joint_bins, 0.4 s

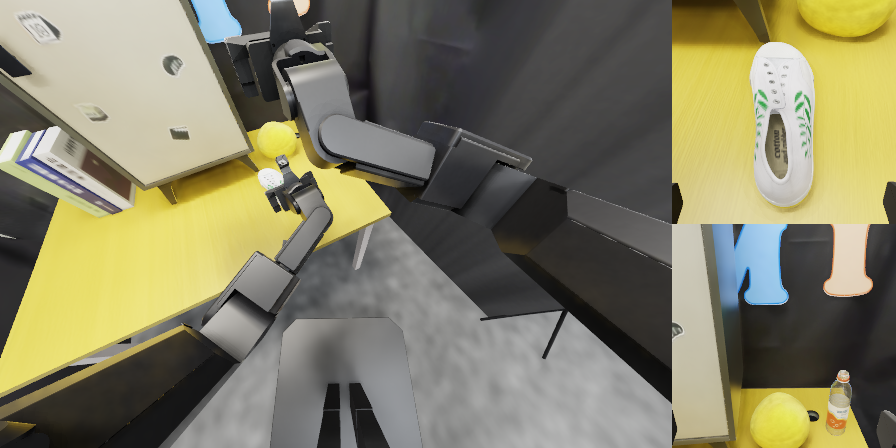R joints -62 2 72 -102 -26 -59 44, 622 118 487, 91 41 -1, 41 -91 0, 100. L joints 21 -1 -34 81 -6 66 -51, 622 173 155, 71 47 -52, 55 -83 0, 99. Torso joints 40. Base. Camera 220 26 601, 51 0 -86, -2 -100 -1

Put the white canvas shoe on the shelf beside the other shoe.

128 128 128 128 128 128 128 253 128 131 131 118 152 124 165 252 128 128 128 128
